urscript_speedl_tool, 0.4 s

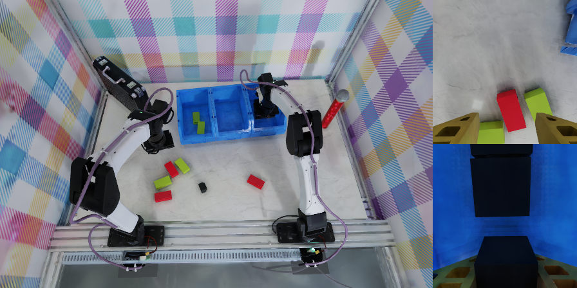R 196 933 669, -3 98 19, 99 1 12, 30. L -226 835 459, -6 98 18, 95 0 31, 45. Camera 957, -1 87 49, 100 2 0

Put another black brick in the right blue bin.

speedl(in_tool([-0.002, 0.003, 0.000, -0.02, -0.01, 0.01]), a=5) # right
rq_move(134) # right
speedl(in_tool([0.000, -0.001, 0.001, 0.00, 0.00, 0.01]), a=5) # left
rq_move(133) # left
